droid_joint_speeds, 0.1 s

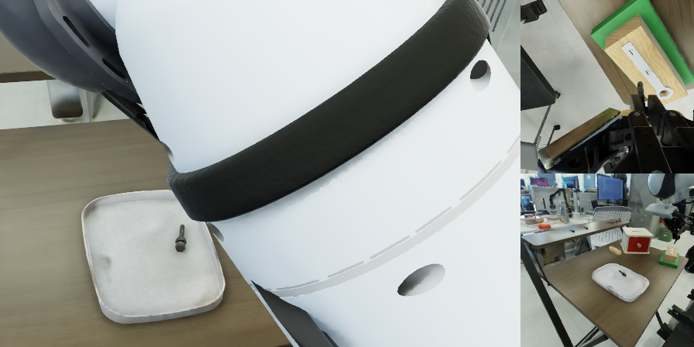R joints 54 48 -66 -122 28 135 78, 524 -177 136, -15 -37 -92, 96 -28 -4, 13. Camera -97 213 690, 74 -22 -63, -17 -98 15

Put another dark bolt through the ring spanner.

[-0.05, 0.23, 0.01, 0.02, -0.05, 0.17, -0.03, 1.00]
